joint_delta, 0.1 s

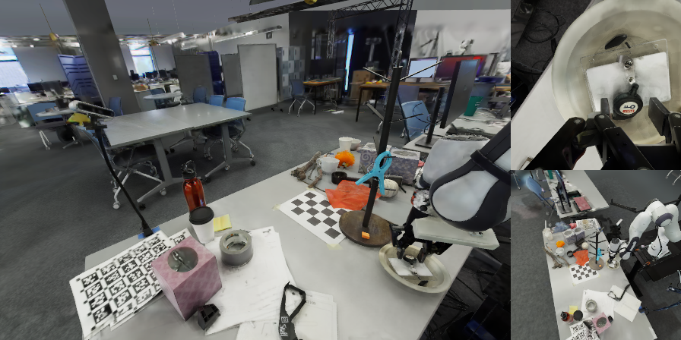R joints -3 29 -5 -136 16 166 34, 489 -88 39, 3 2 -100, 83 55 4, 46. Camera 428 477 542, 71 -54 -45, -63 -77 -7

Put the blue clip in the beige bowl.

R527452472478486468515500
